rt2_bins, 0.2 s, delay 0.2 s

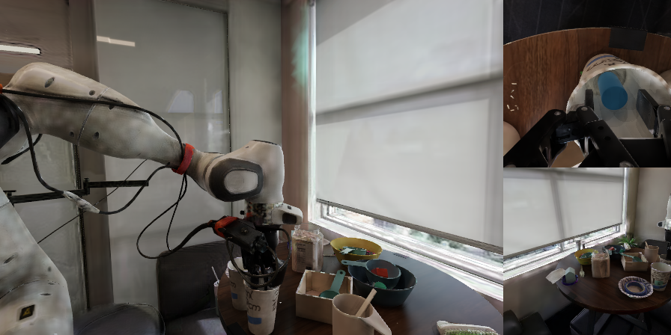R 431 -60 95, -1 2 -100, -19 98 3, 47. Camera 161 -556 423, 45 89 -7, 89 -45 -1

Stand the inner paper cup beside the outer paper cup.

0 129 128 129 128 128 128 135
